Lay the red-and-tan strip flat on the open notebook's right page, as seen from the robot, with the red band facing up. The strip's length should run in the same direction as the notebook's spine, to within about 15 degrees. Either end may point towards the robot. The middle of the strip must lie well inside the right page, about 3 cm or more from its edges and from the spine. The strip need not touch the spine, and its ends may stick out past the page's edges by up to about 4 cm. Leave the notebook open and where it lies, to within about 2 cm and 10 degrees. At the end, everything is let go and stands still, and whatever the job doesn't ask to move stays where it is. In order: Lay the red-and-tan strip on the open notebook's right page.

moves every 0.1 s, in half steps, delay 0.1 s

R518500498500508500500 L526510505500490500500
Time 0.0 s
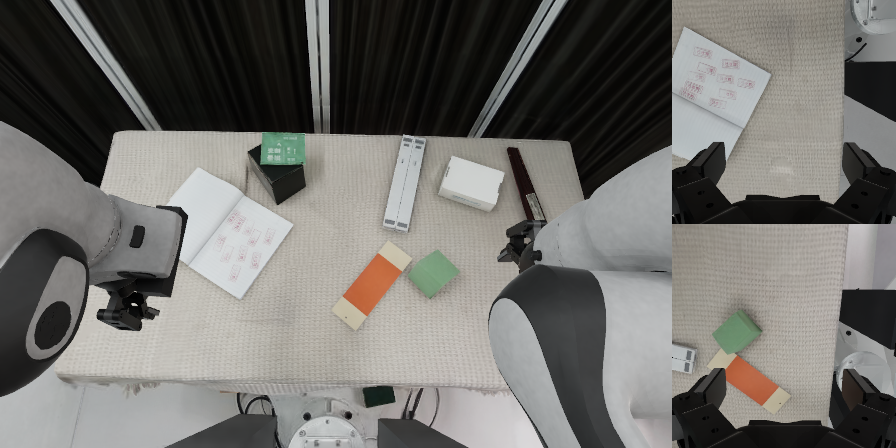C569 R563638277501600500499500400085e559555158 L442638281500600500493500400085e434555163

R538500498500514500500 L556522510500482500500
R538500498500514500500 L558524511500482500500
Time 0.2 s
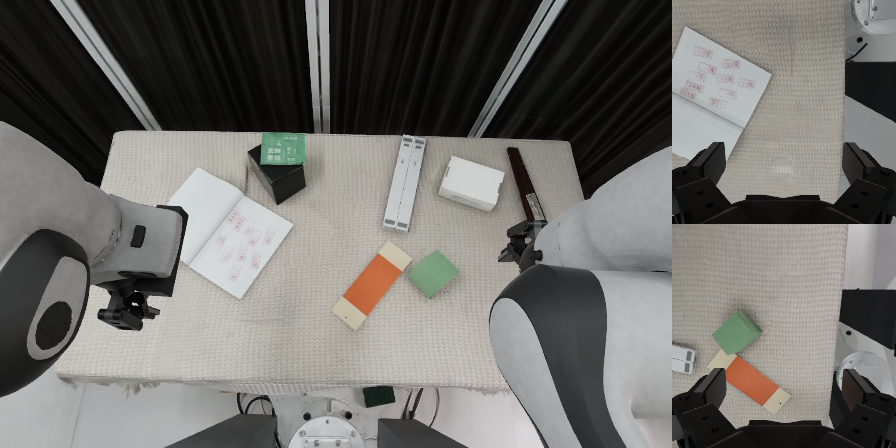C569 R564638277501600500497500400085e559555158 L443638282500600501496501400085e435555163

R549500496500516500500 L576536512497480499500
R555500494500516500500 L584546514496478498500
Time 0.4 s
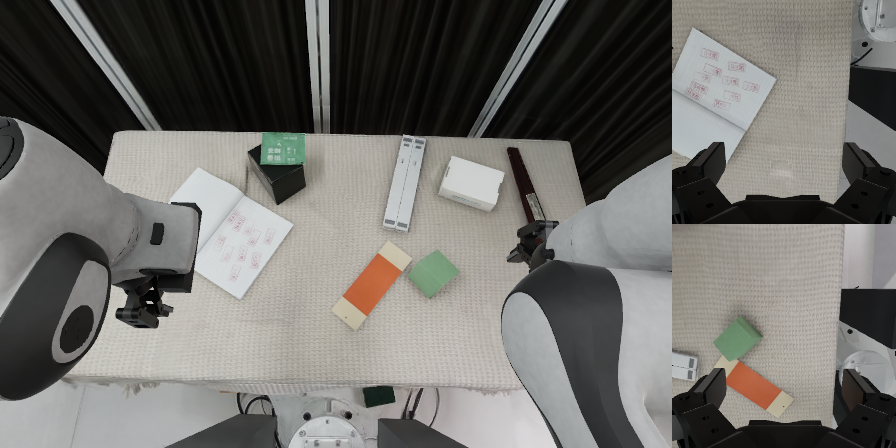C569 R567638276500600500493500400085e558555158 L448638283499600502500502400085e435555164

R561500493500518500500 L590554517495476496500
R560500491501518497500 L596558518495476496500
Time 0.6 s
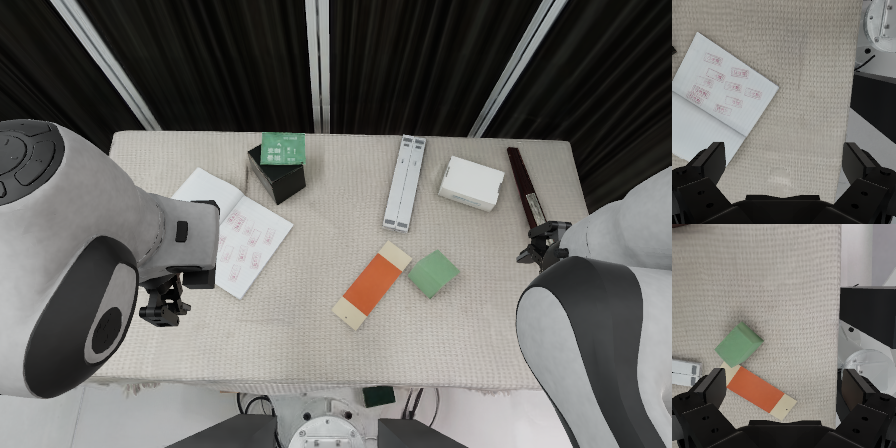C569 R570638276499600500490500401085e558555158 L452640283499600503504503400085e436554165

R555500490501518497500 L599560519493476497500
R548500490501518497500 L599560519493476497500
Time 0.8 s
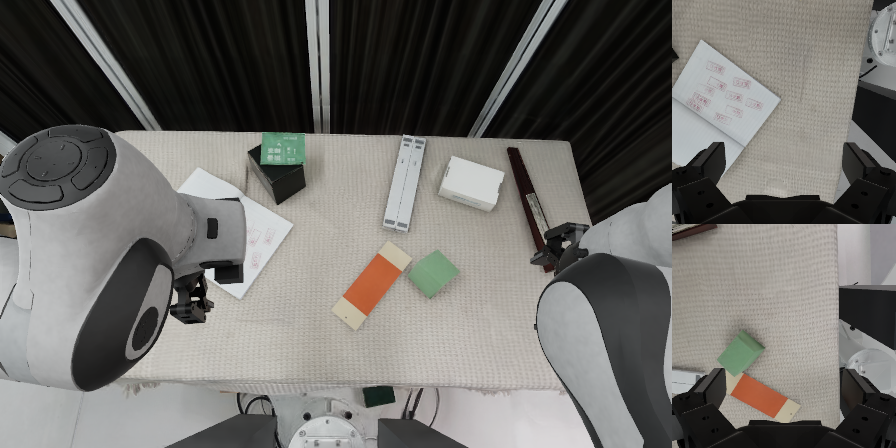C569 R574638276499600500485500401085e557555158 L458643285499600503509503400085e437553168

R534500493501512497500 L599558519493474497500
R521500496501508497500 L601556523493474497500
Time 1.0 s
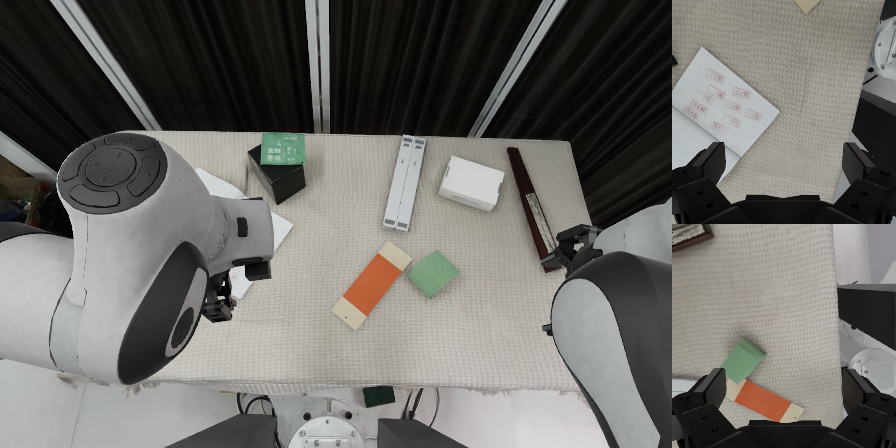C569 R577638275498600500481500402085e556555158 L464647285498600503515503401085e438551171

R512500497 L601554523494474494500
R508500498 L602556524494476494500
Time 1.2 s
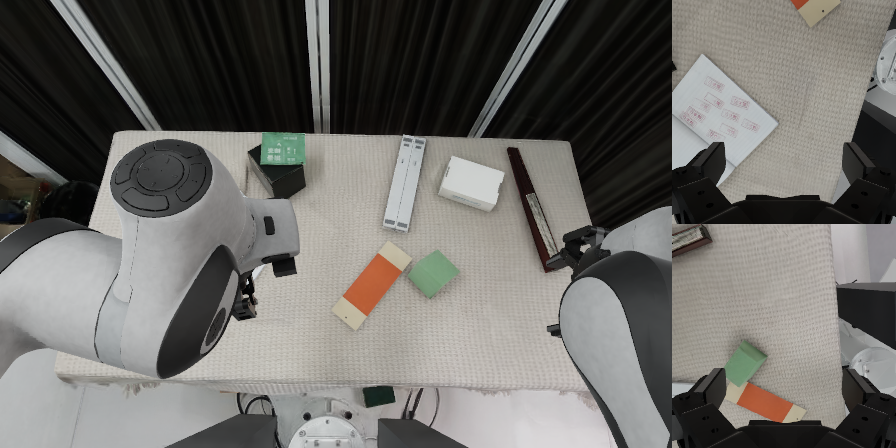C569 R578638275498600500480500402085e556555158 L471650287498600503521504402085e439550175

R508500498 L601558523492476495500
R508500498 L600558521492476495500
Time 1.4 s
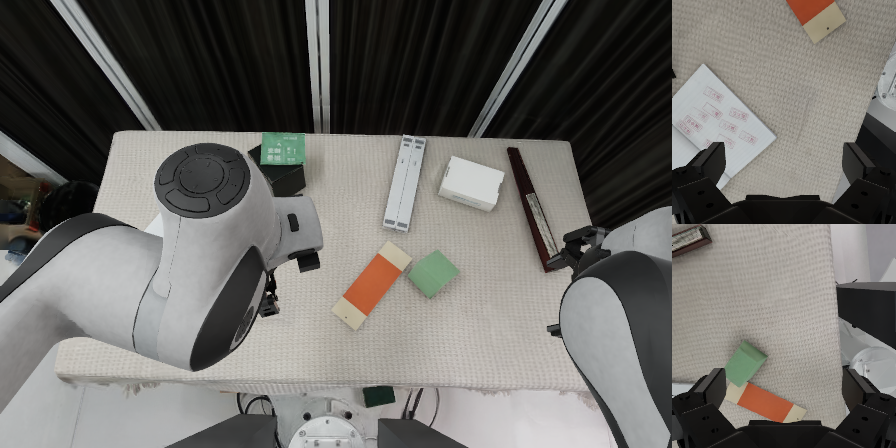C569 R579638275498600500479500402085e556555158 L478654288498600504527504404085e441549181

R506500499 L602562521492474495500
L602564521492474495500
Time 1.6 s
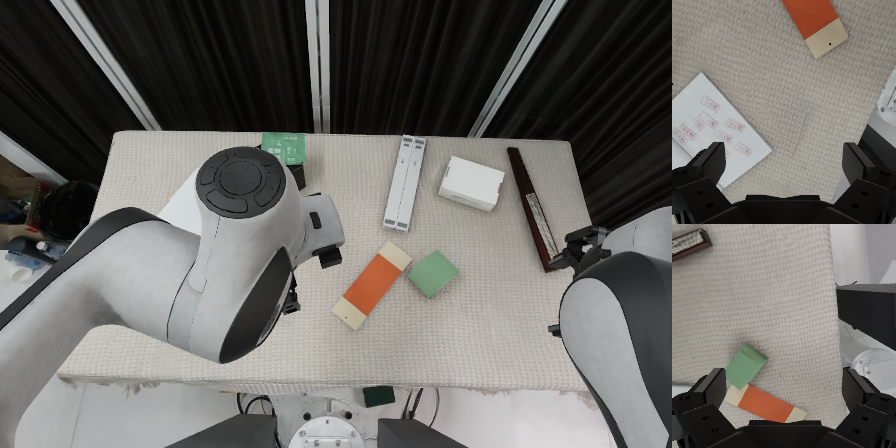C569 R579638275499600500479500402085e556555158 L483657289498600503531504405085e442548185

L598566522492474495500
L594568522493476497500
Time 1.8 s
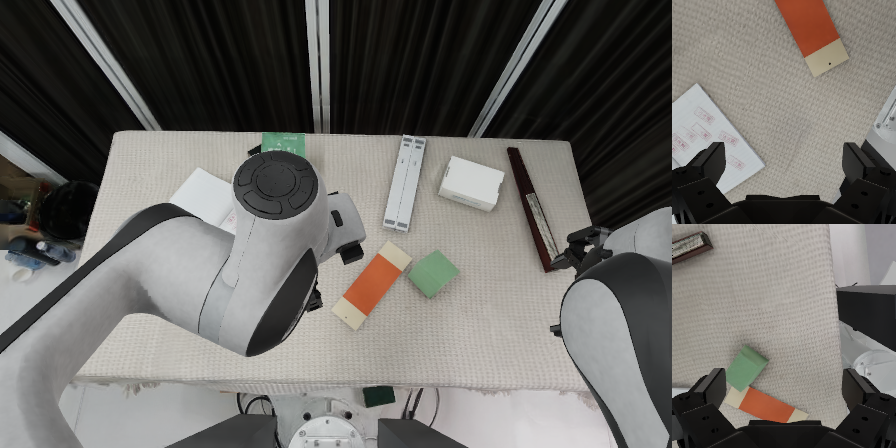C569 R580638275500600500478500402085e556555158 L490660290499600503537503407085e444547191

L589572523493476497500
R496502500 L584572526496476500500
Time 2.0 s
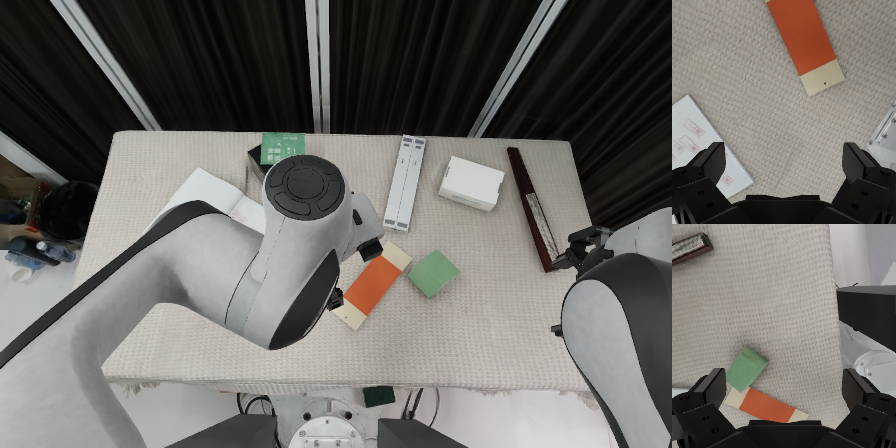C569 R580638275500600500478500402085e556555158 L497664291500600502543502410085e445547197

R494502499 L580578526496476500500
R497502499 L580580526496476500500
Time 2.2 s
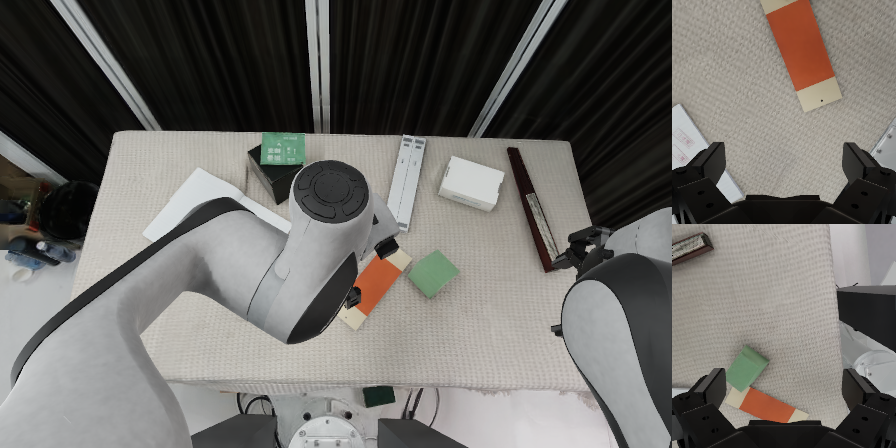C569 R580638275500600500478500402085e556555158 L503668292500600502548502412085e447547203

L578582527494476499500
L576588524494476499500
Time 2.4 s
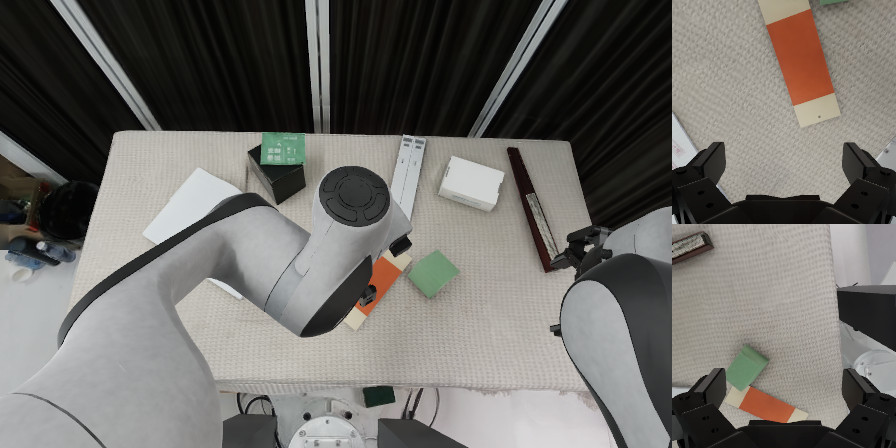C569 R579638275500600500479500402085e557555158 L509674293500600502554502416085e448549212

L575592522494476499500
L573596519494478499500
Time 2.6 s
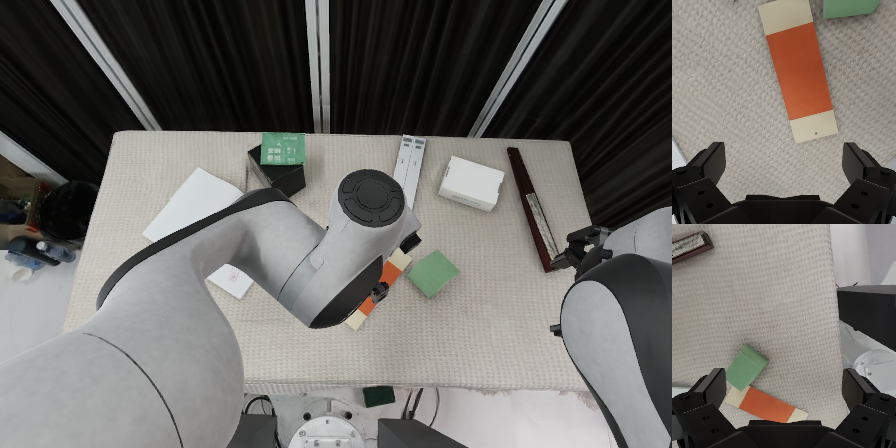C569 R579638275500600500479500402085e557555158 L512678294500600502558502419085e449550218

L566600516496478500500
L556600515496480500500
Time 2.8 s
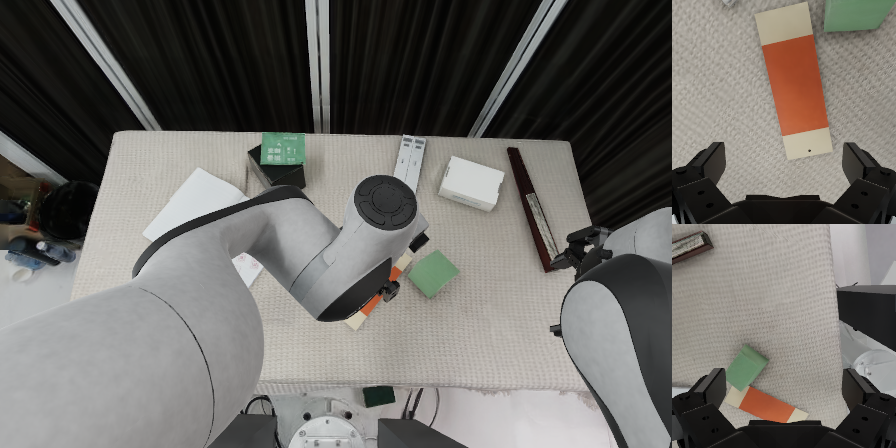C569 R579638275500600500479500402085e557555158 L517683295500600502562501422085e450552225

L544592515496480500500
L534582514496484500500
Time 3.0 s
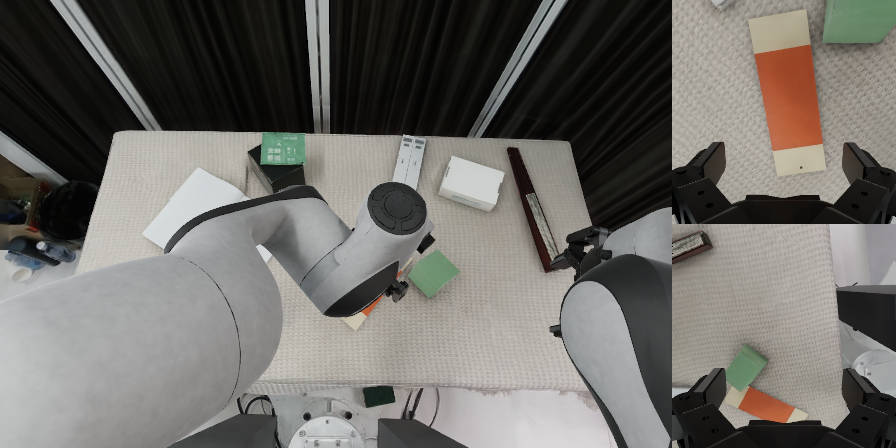C569 R579638275500600500479500402085e557555158 L521689295500600501566501425085e452555232

L525562513498488501500
L517552513499490503500
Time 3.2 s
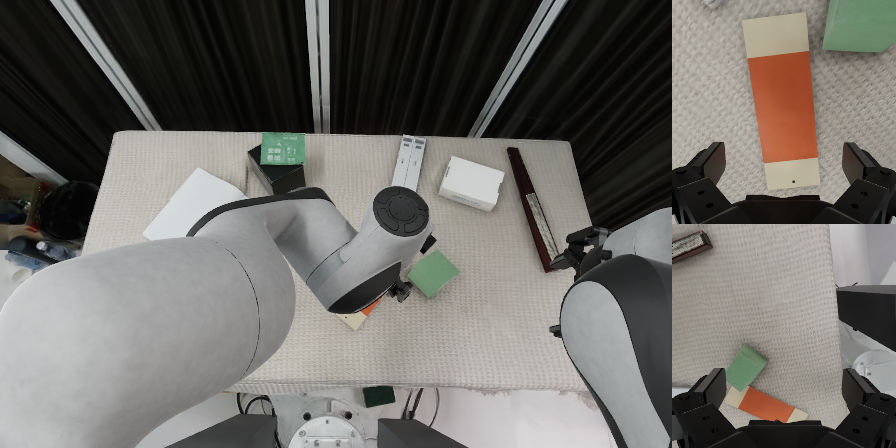C569 R579638275500600500479500402085e557555158 L523694296501600500569499428085e454558236

L512544512501488502500
L511540510501488502500
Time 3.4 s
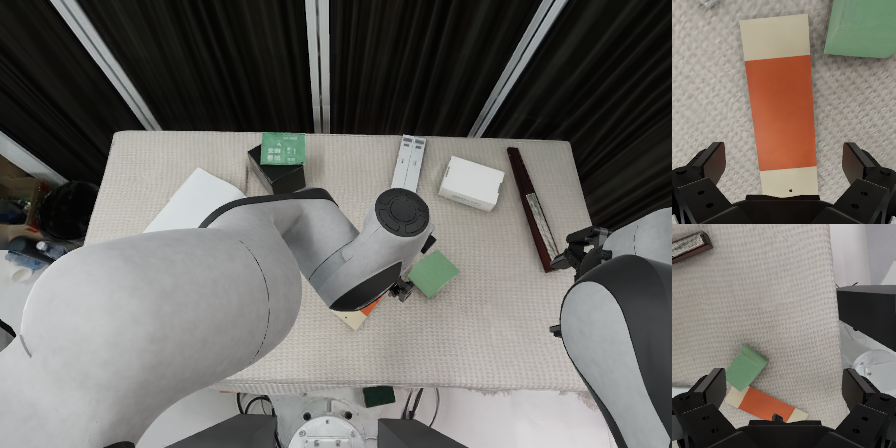C569 R579638275500600500479500402085e557555158 L524698296501600499571499430085e455560239

L510540508501490502500
L510540508501492502500
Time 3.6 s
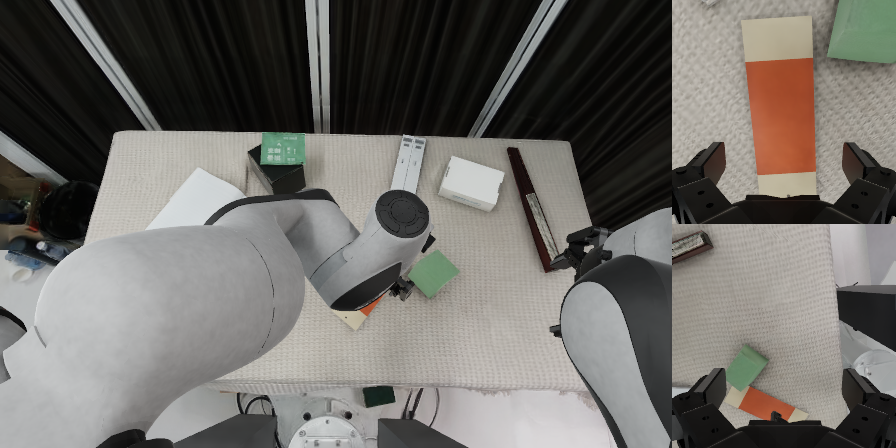C569 R579638275500600500479500402085e557555158 L524699296501600499573499431085e455560240

L510540508501492502500
L510540508501492502500
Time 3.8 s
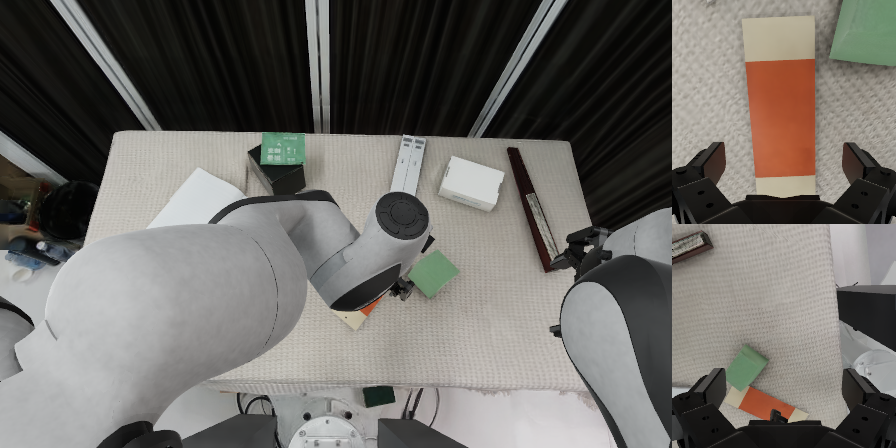C569 R579638275500600500479500402085e557555158 L524700296501600500574499433085e456561241

L509538506501492502500
L507534507501494502500
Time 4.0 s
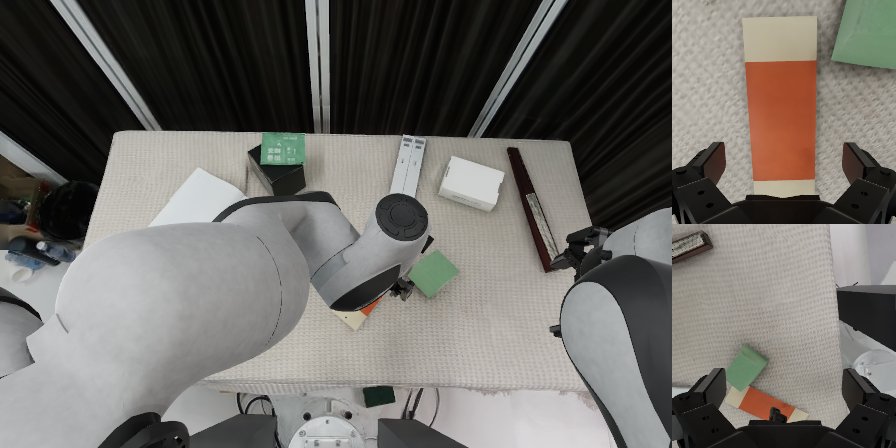C569 R579638275500600500479500402085e557555158 L524702297501600500575499434085e457562242

L507528507
L507522507
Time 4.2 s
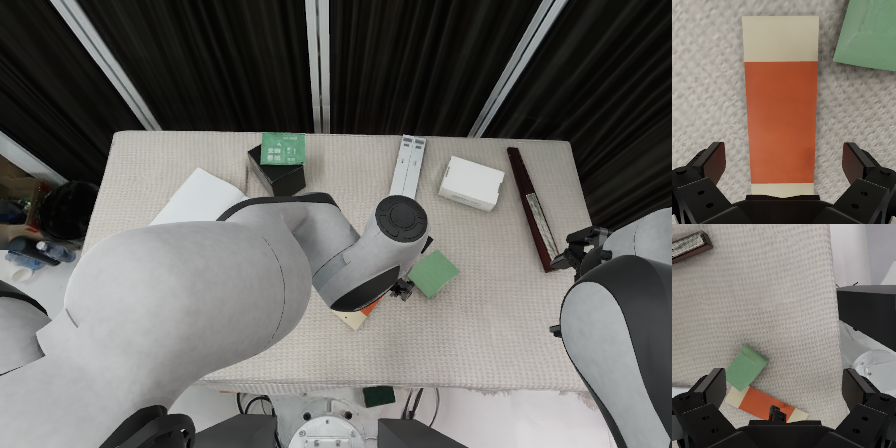C569 R579638275500600500479500402085e557555158 L524703297501600500576499435085e457562242

L507520507
L506518506
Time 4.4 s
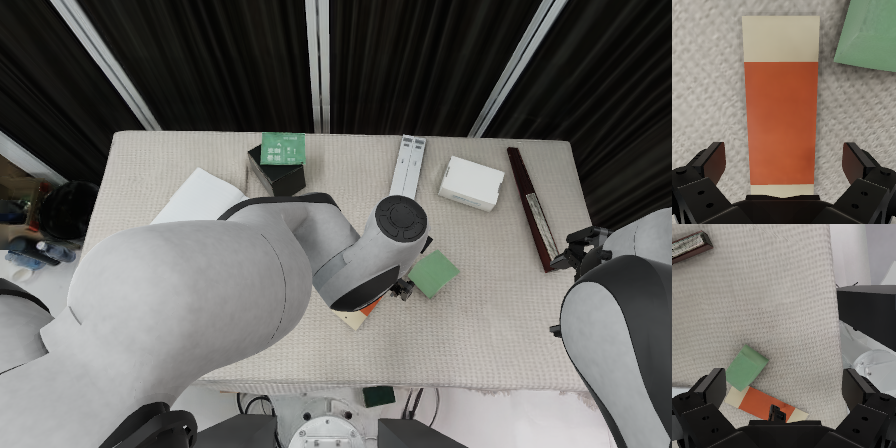C569 R579638275500600500479500402085e557555158 L524703297501600500576499435085e457562243

L505518504
L504514502
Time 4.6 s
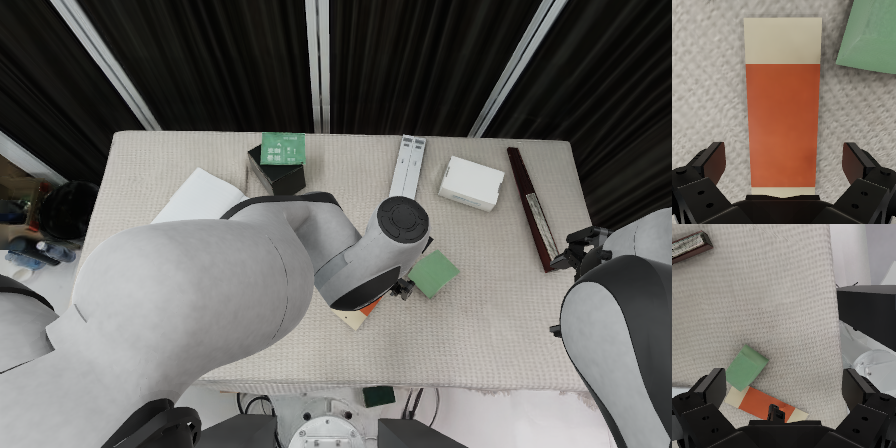C569 R579638275500600500479500402085e557555158 L525704297500600500576500436085e458563243

L502510503
L501502502
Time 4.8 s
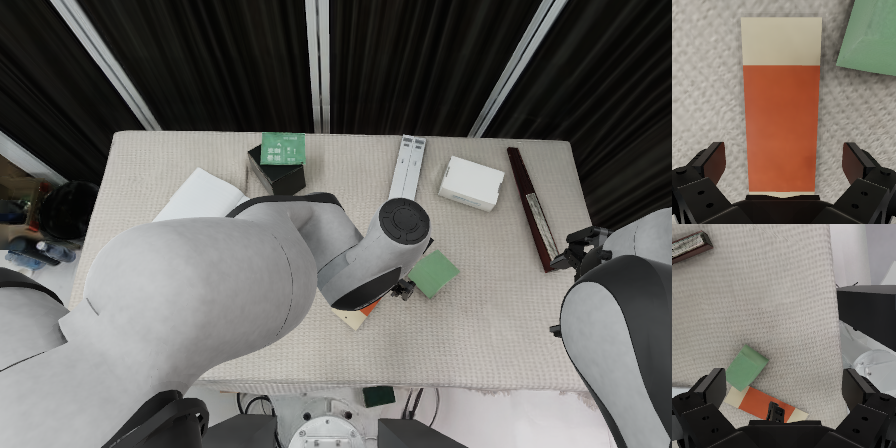C569 R579638275500600500479500402085e557555158 L525706297500600500577500436085e458564244

hold
L498494501
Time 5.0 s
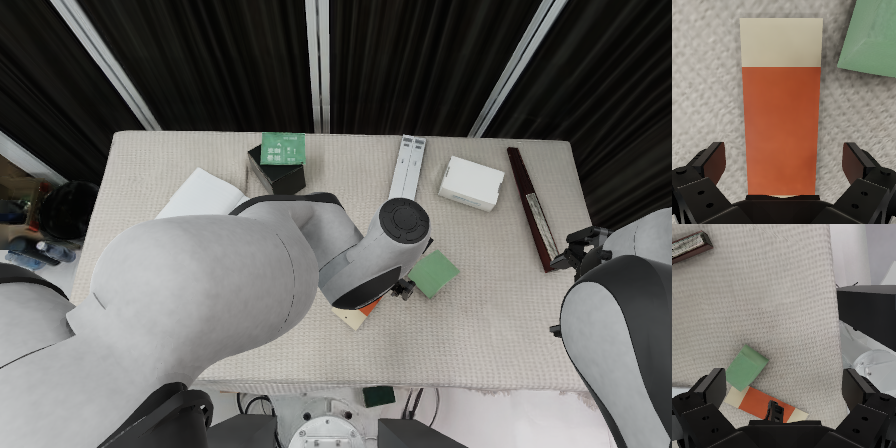C569 R579638275500600500479500402085e557555158 L525706297500600500577500436085e458564245

L497494499
L497494499
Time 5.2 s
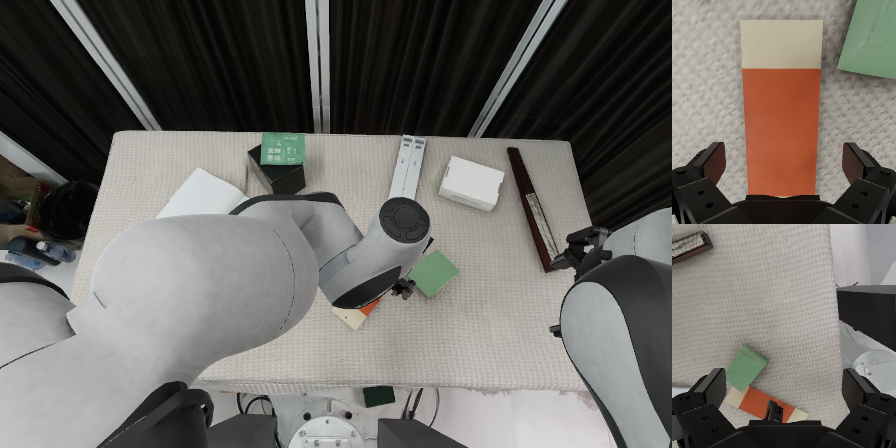C569 R579638275500600500479500402085e557555158 L526706298500600500577500436085e458564245

L496496498
L496496498
L496496498
L496496498
L496496498
L496512498
L493526497
L493538497
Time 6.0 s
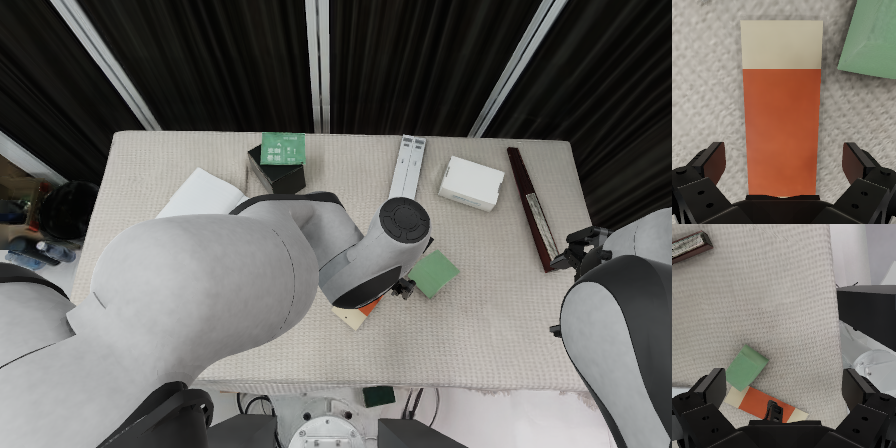C569 R579638275500600500479500402085e557555158 L525706298500600500576500436085e458564245

L496542493
L500544493
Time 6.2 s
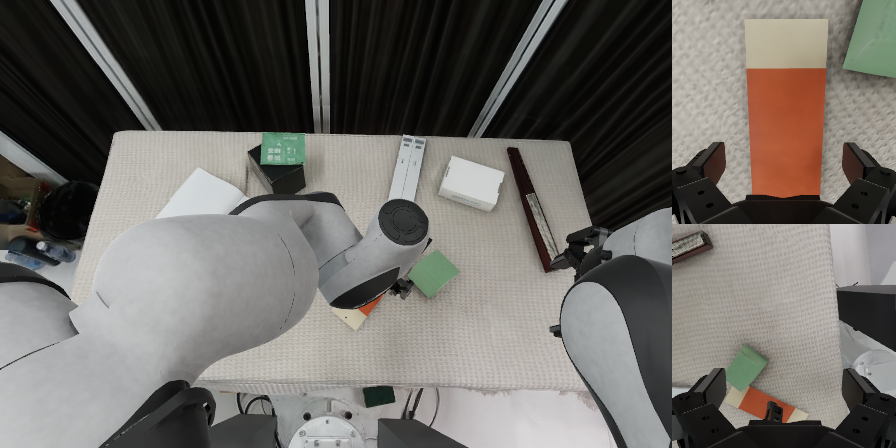C569 R579638275500600500479500402085e557555158 L525707298500600501576501436085e459565245

L503544493
L502540496
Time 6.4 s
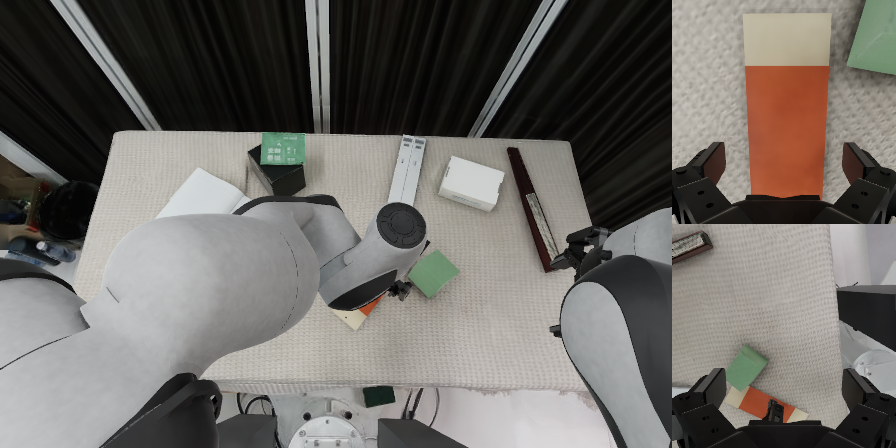C569 R579638275500600500479500402085e557555158 L524710298500600501576501435085e460566246

L503534498
L503532498
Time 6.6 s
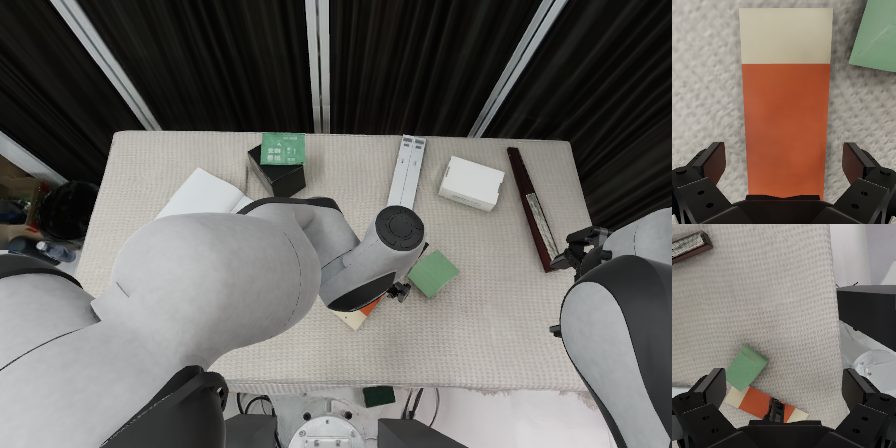C569 R579638275500600500479500402085e557555158 L524711297500600501576501435085e460567247

L504530500
L506528501
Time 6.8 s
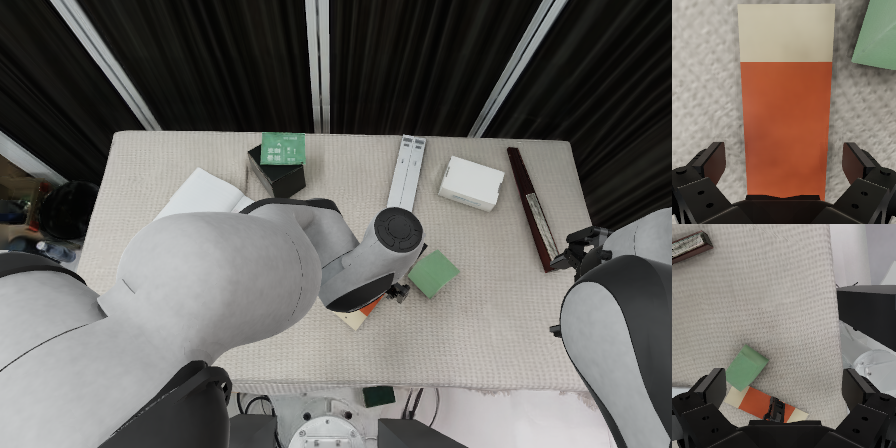C569 R579638275500600500479500402085e557555158 L524712297500600501576501435085e460567248

L507526500
L507524500
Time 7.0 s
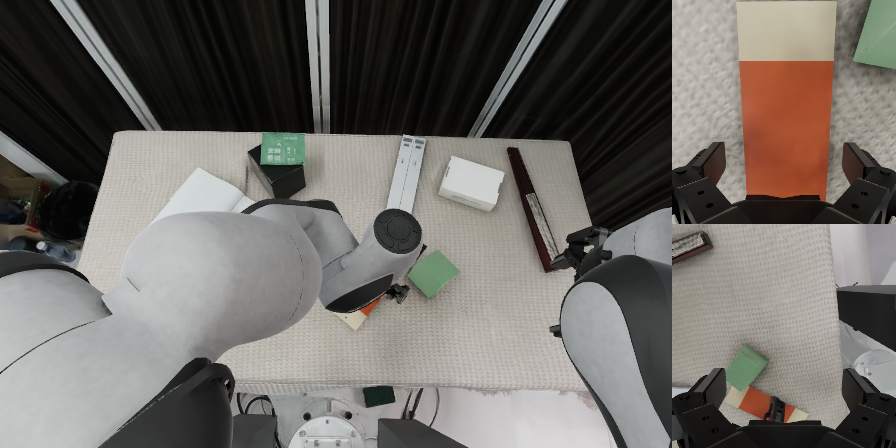C569 R579638275500600500479500402085e557555158 L524713297500600501576501435085e461568248

L508522502
L507520503
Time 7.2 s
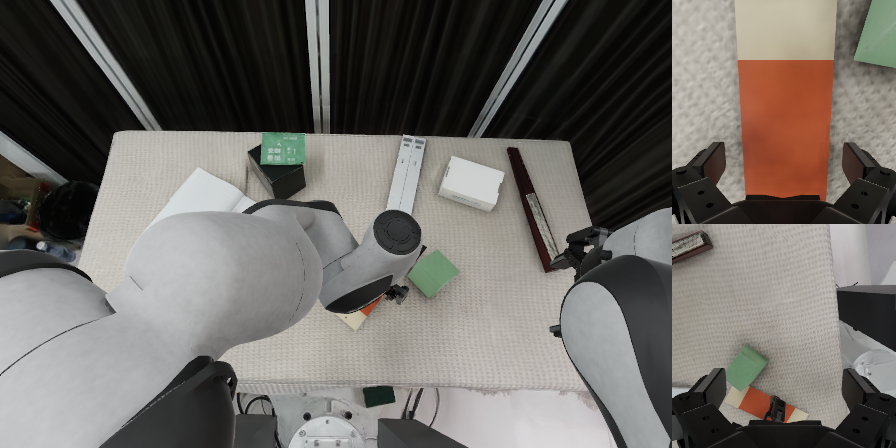C569 R579638275500600500479500402085e557555158 L524714297500600501576501435085e461568248

L507518503
L507518503
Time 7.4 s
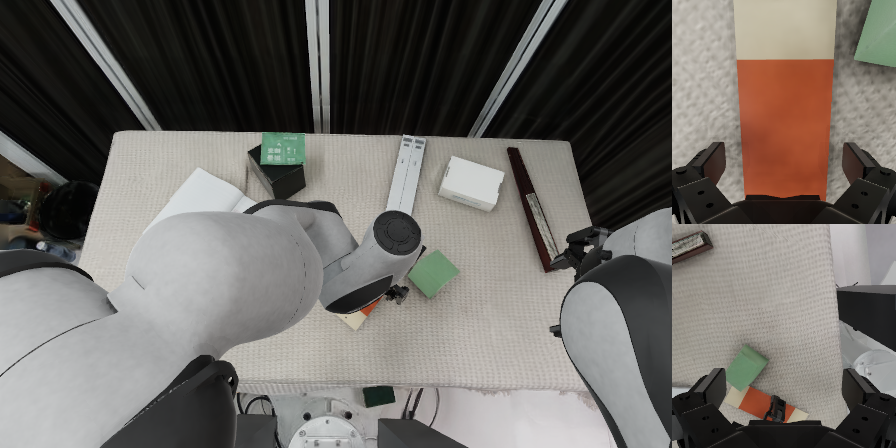C569 R579638275500600500479500402085e557555158 L524714297500600501576501435085e461568248

L507516503
L507516503
L507516503
L507512503
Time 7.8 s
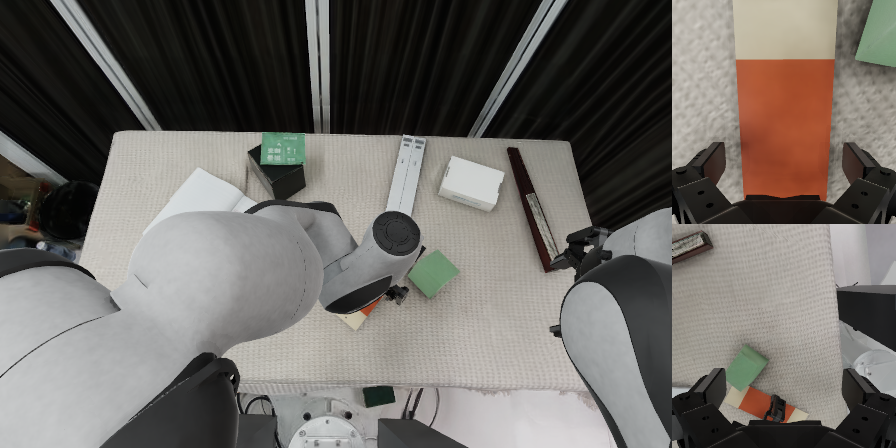C569 R579638275500600500479500402085e557555158 L524715297500600500576500436085e461569249

L505508504
L505502504
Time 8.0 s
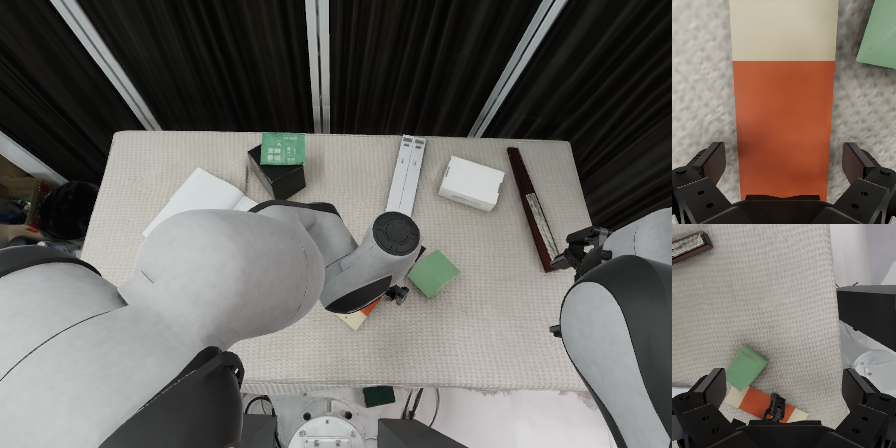C569 R579638275500600500479500402085e557555158 L524716297500600500577500436085e462569250

L502498503
L500494500
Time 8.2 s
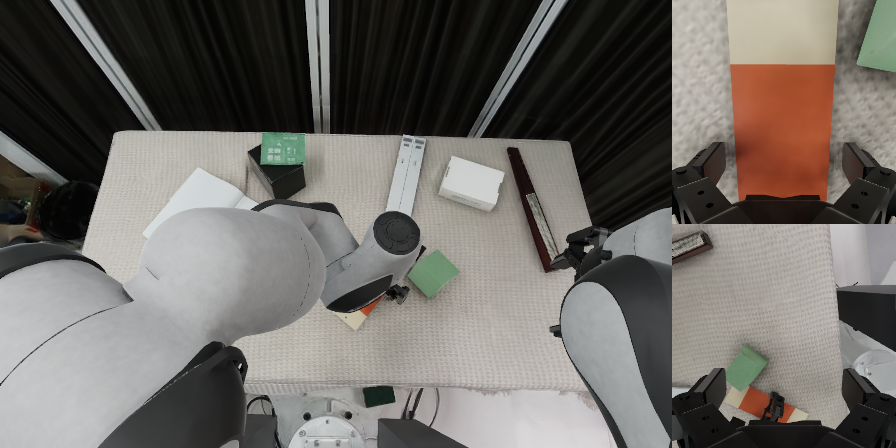C569 R579638275500600500479500402085e557555158 L525717297500600500577500436085e462570250

L497494499
L496496498
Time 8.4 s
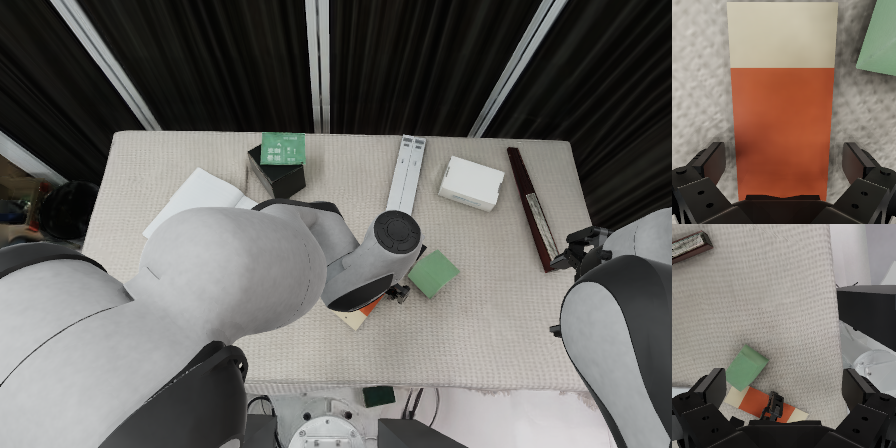C569 R579638275500600500479500402085e557555158 L525717297501600500577500436085e462570250

L496496498
L496496498
L496496498
L496496498
L496496498
L496496498499500503465
L496496498499500503465
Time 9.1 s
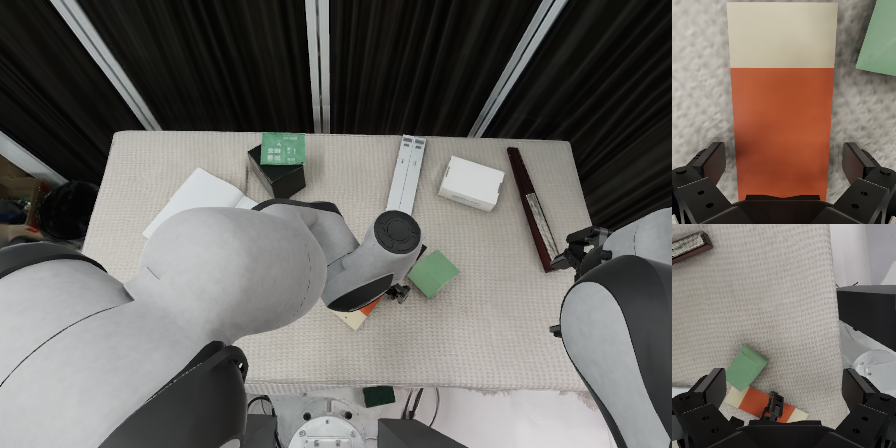C569 R579638275500600500479500402085e557555158 L525717297501600500577500436083e462570250

L496496498499500503468
L497500495498500501483
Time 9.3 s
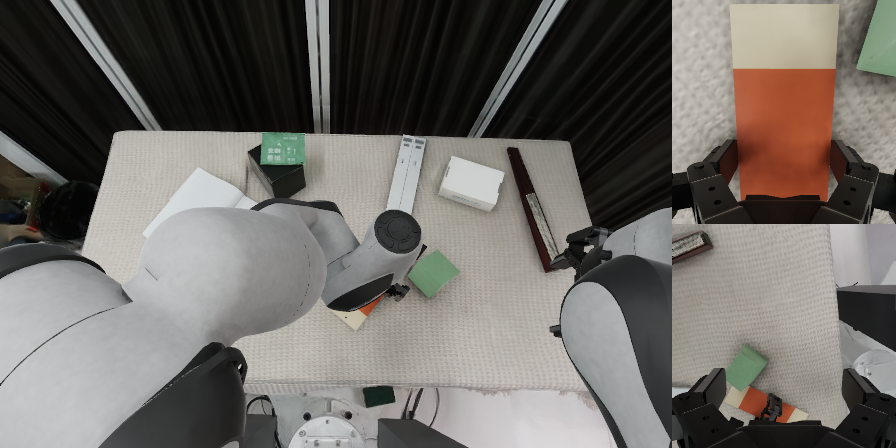C569 R579638275500600500479500402085e557555158 L525716298500600500577500436066e462570250

L497506495498498501486
L496506498497498499486
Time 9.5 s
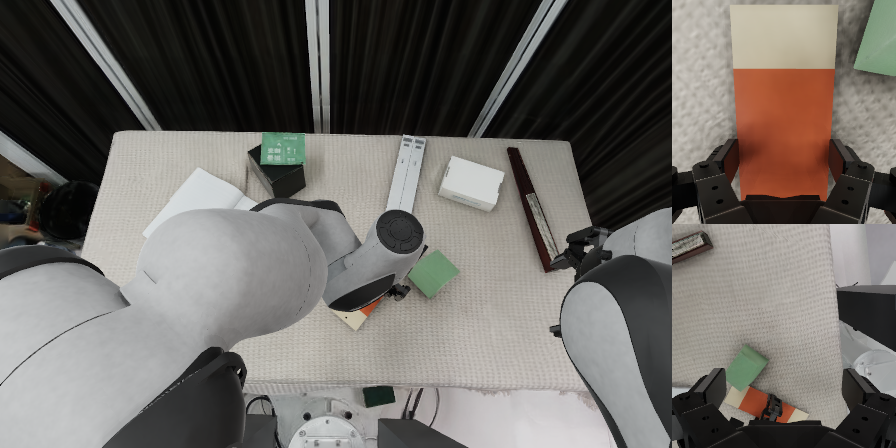C569 R579638275500600500479500402085e557555158 L525716298500600500577501436064e462569249

L499504498499498498486
hold
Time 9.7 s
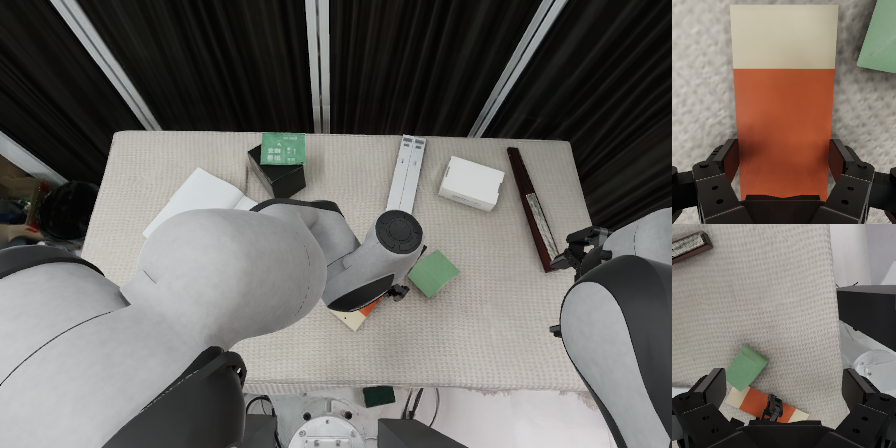C569 R579638275500600500479500402085e557555158 L524716297499600500577501436064e462569249

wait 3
L502484499
L502466499
L502430499
L502396499
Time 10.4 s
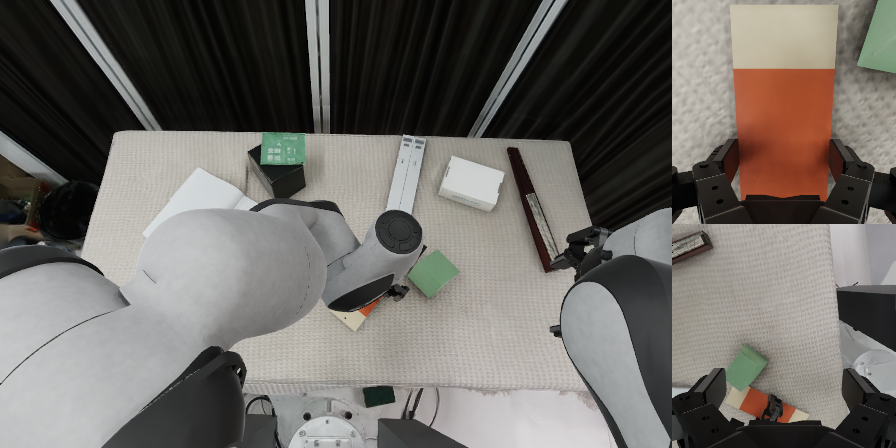C569 R579638275500600500479500402085e557555158 L525716297500600500577500436064e462569249

L498366497
L492350495
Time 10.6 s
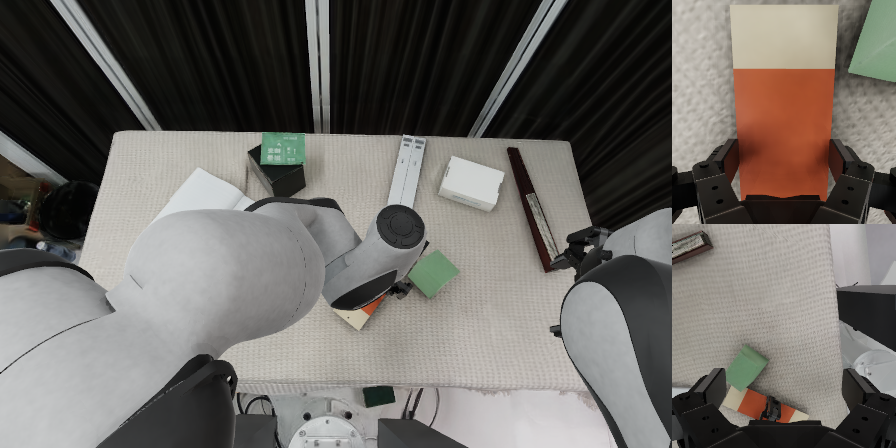C569 R579638275500600500479500402085e557555158 L526711298501600500578499438064e460567247

L486382492501506502490
L484422489499506503490
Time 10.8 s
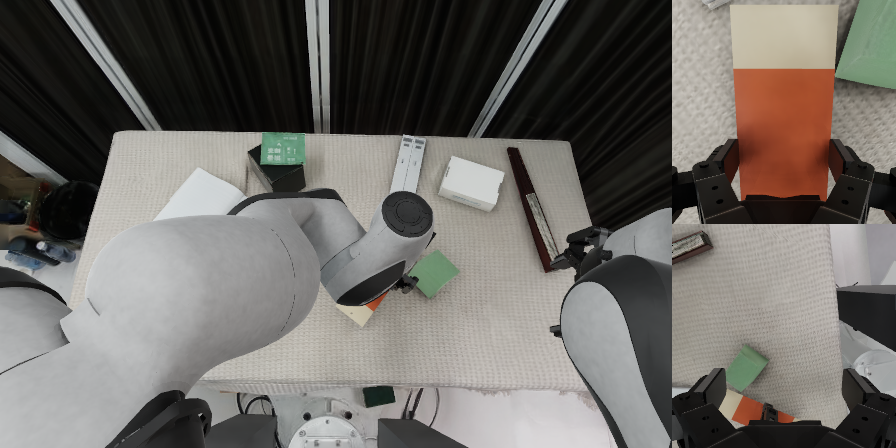C569 R579638275500600500479500402085e557555158 L527701299501600500579499438064e458563243

L484462486498506501490
L488486484496506500490
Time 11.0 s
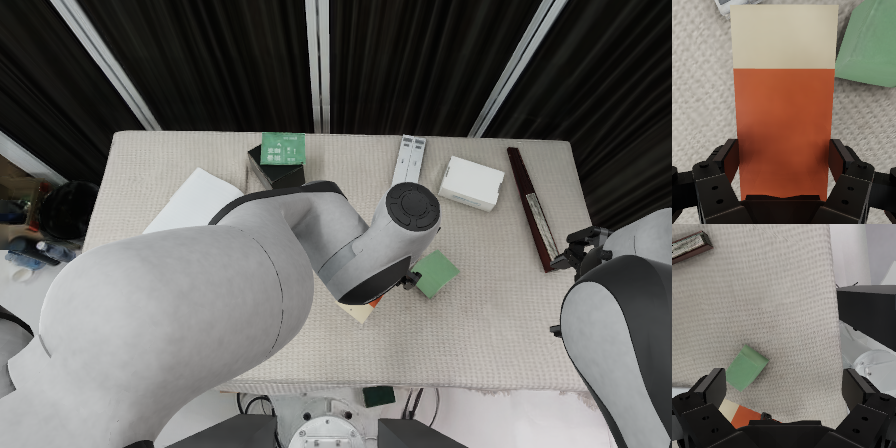C569 R579638275500600500479500402085e557555158 L526695299500600502579501438064e457560239

L492494486496506500490
L495492489497506499490
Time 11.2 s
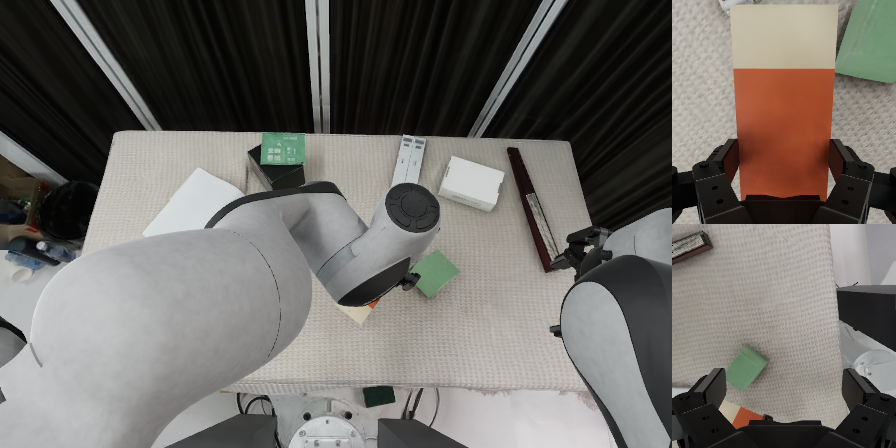C569 R579638275500600500479500402085e557555158 L525695298500600501578501438064e456559238

L498490492
L498488497
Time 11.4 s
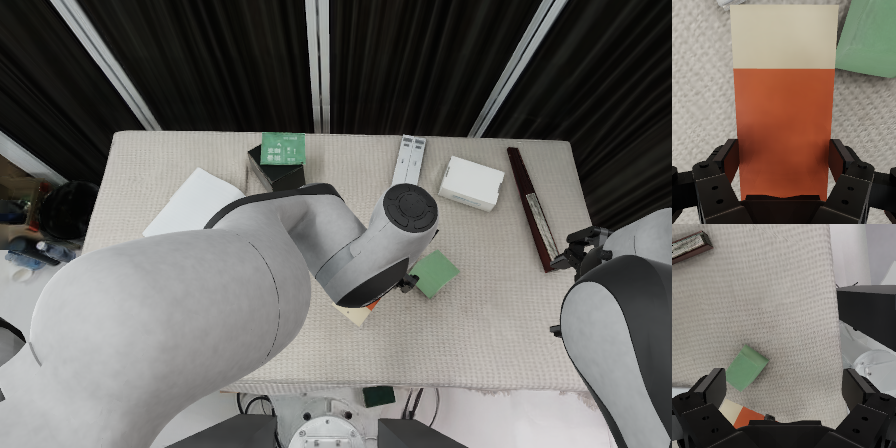C569 R579638275500600500479500402085e557555158 L525695298500600500578500437064e456559238

L498488497
L497490499
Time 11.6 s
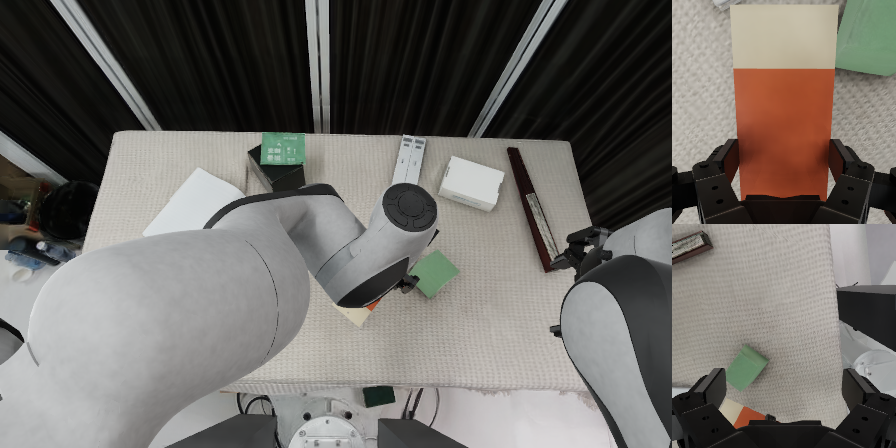C569 R579638275500600500479500402085e557555158 L525695297500600500577500436064e456559238

L497492499
L497496499
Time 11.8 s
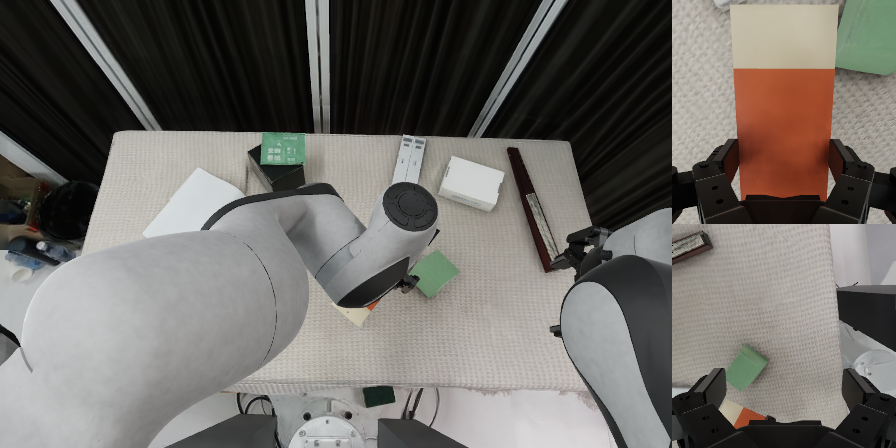C569 R579638275500600500479500402085e557555158 L525694297500600500577500436064e456559237

hold
hold
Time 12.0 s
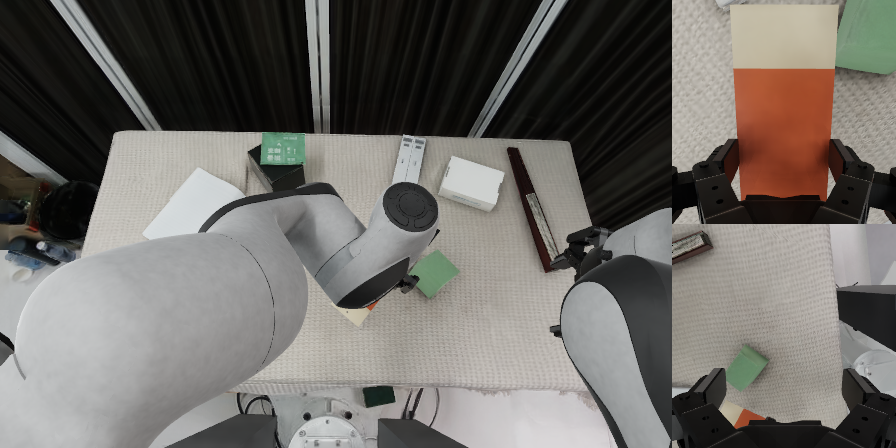C569 R579638275500600500479500402085e557555158 L525693297500600500577500436064e455558236

L500504500
L503504501
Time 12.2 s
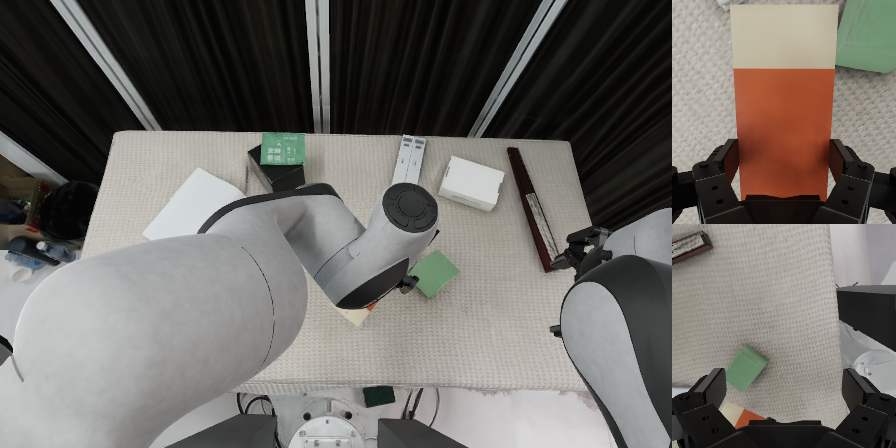C569 R579638275500600500479500402085e557555158 L524694297500600500577500436064e455558236

hold
L503502501
L504502502
L504502502
L504502502
L486504508e498502504
L441512527498498501490e488498500
L374518552498494501490e475492497
L302524571498492501490e459486490
